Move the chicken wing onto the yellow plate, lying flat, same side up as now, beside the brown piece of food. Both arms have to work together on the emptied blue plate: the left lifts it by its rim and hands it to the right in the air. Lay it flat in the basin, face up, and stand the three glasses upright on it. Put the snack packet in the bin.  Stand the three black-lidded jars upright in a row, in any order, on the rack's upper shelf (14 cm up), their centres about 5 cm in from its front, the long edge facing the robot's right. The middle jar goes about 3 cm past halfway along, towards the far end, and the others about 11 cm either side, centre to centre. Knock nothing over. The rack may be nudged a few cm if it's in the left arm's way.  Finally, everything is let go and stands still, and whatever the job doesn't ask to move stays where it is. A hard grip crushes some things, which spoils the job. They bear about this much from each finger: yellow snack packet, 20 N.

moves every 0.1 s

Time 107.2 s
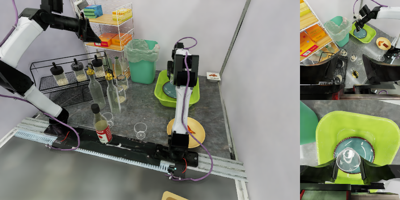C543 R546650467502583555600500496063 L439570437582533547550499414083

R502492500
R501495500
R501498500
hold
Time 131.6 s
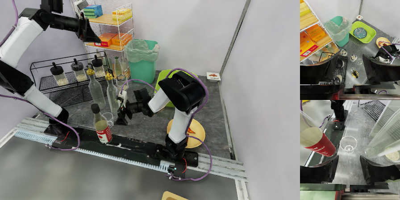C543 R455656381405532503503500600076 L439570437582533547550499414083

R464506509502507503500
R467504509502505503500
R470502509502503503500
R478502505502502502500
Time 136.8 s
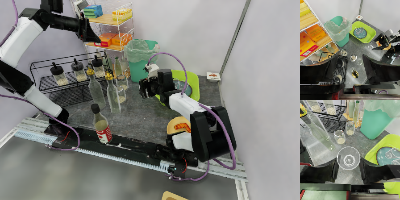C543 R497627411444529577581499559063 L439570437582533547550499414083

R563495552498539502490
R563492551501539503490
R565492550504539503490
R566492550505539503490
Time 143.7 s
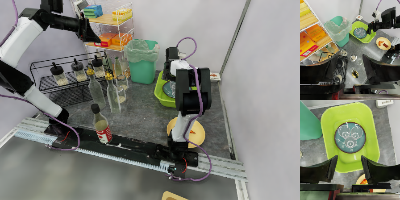C543 R541632433528564571593500464083 L439570437582533547550499414083

R500487483482499507500
R501492489486500504500
R502491494491500502500
R503493496495500501500
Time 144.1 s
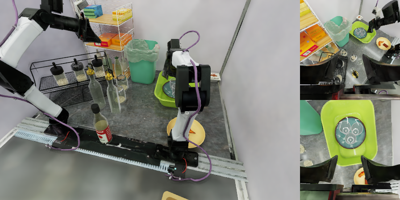C543 R540626431523574563594500466083 L439570437582533547550499414083

R504494498
R505496499
R505496500
R505495502
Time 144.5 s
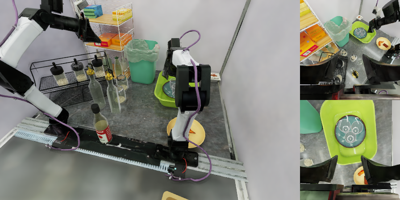C543 R540626430523575562594500466083 L439570437582533547550499414083

R505496502
R503498502
hold
hold
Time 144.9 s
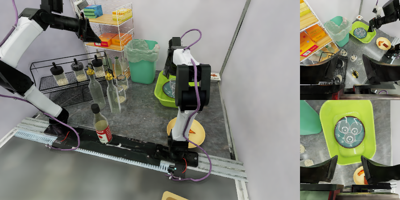C543 R541625431523575562594500465083 L439570437582533547550499414083

hold
hold
hold
hold
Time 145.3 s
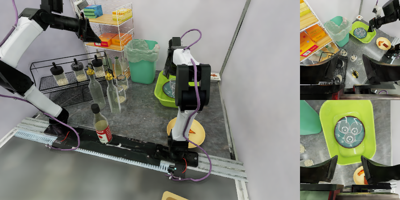C543 R541625431523575562594500465083 L439570437582533547550499414083

hold
hold
hold
hold
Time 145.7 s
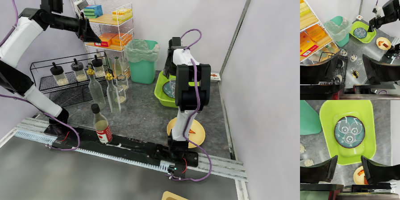C543 R541625431523575562594500465083 L439570437582533547550499414083

hold
hold
hold
hold
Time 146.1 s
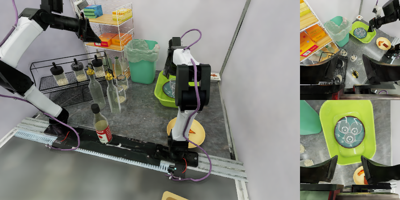C543 R541625431523575562594500465083 L439570437582533547550499414083

done
